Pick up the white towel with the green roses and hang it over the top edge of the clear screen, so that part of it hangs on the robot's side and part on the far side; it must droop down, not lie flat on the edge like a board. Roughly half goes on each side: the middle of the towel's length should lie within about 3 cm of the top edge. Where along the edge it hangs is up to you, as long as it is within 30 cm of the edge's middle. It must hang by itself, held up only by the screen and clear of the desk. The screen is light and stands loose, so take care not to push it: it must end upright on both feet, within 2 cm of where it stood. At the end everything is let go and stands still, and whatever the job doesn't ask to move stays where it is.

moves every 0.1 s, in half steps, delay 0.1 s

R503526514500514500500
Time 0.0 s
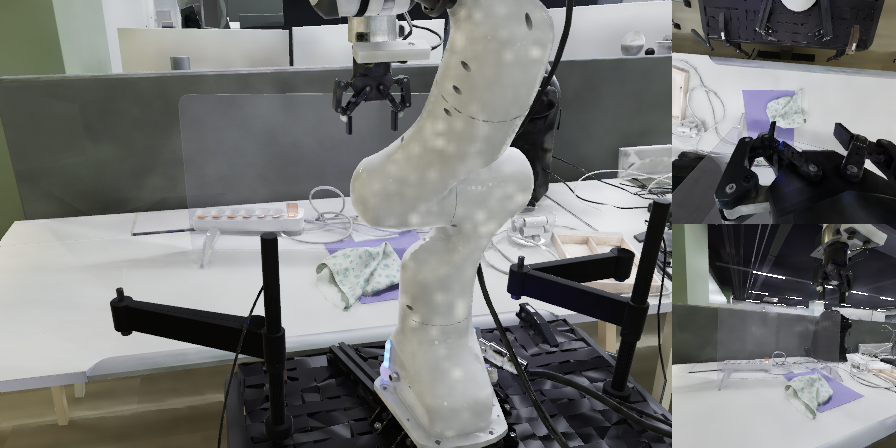C524 R517579528502600496403501475088e538494414

R505554526500528500500
R506556529502530500500
R507570535502536500493
R506576542502542500493
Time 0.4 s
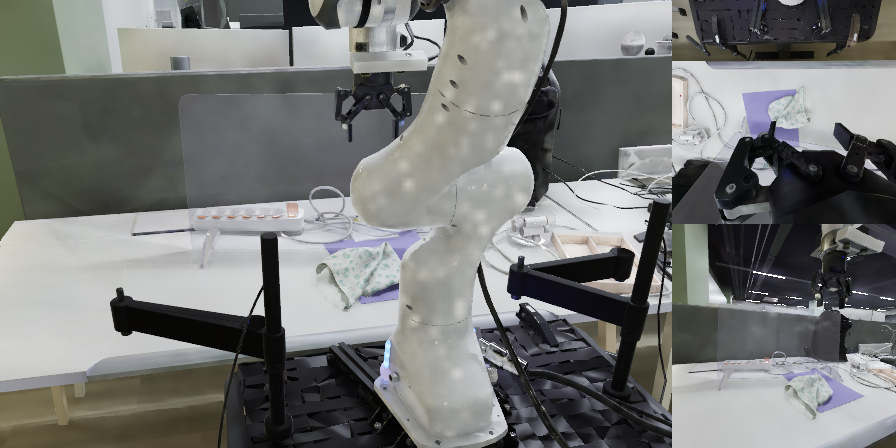C524 R517585531502600496401502485088e538493417

R505562534502536502494
R503568536502538502500
R504574540502542502500
R501560535502536502500
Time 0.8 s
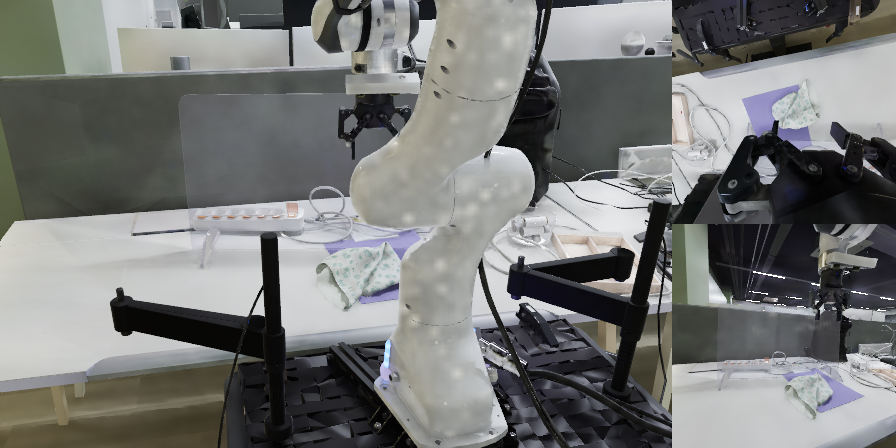C524 R519594535502600497400502501081e535492423

R501568536500538502494
R502574540502542502494
R503562536502536502495
R503568536502540502500
